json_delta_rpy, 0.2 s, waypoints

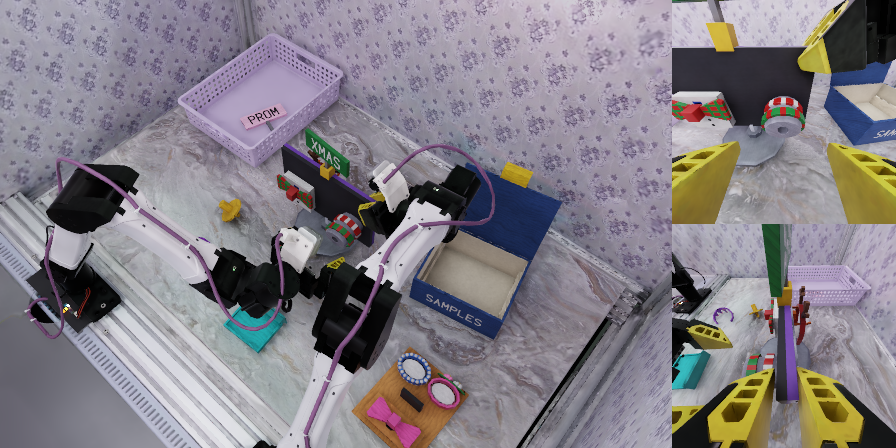R 449 -91 177, -1 88 -48, 100 1 1, 19. L 342 -66 120, 97 3 -25, 4 -100 1, 84. Camera -68 -481 1057, 42 38 -82, 67 -74 -1

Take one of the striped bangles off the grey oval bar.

{"right": {"position": {"x": 0.2, "y": -0.2, "z": 0.0}, "rotation": {"roll": 0.0, "pitch": -0.1, "yaw": 0.0}, "grip": 0.20}, "left": {"position": {"x": -0.3, "y": -0.1, "z": 0.5}, "rotation": {"roll": -0.3, "pitch": -0.1, "yaw": -0.3}, "grip": 0.92}}
